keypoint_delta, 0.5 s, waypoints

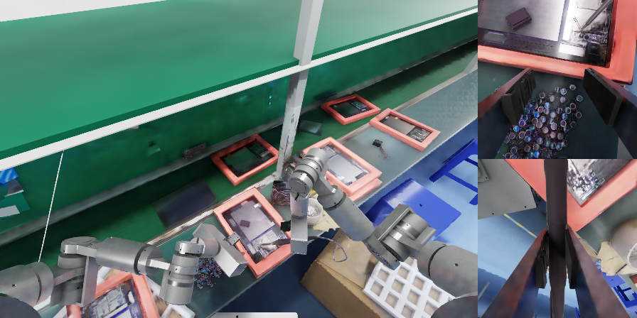R 202 732 330, 17 98 -3, 19 0 98, 14. L -6 774 317, 36 87 34, 69 0 -73, 49. Base. Camera 842, 0 72 69, 100 -1 0

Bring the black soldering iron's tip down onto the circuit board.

R509467507500500514495500487 L500500500497500503503500496 B500500500
